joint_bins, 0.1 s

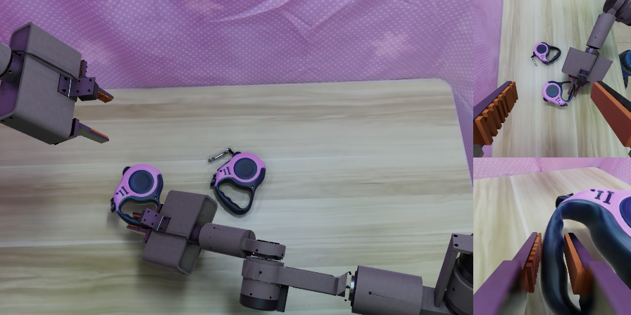R joints -23 103 -63 -136 -25 -162, 400 190 71, 31 81 -51, 94 -34 2, 18. L joints 151 -107 -33 -121 -118 -89, 476 202 348, 0 -56 -83, -100 1 0, 61. Camera 86 4 1069, 41 0 -91, 0 -100 0

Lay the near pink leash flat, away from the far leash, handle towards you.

126 132 131 127 126 127 0 128 128 128 128 128 128 231
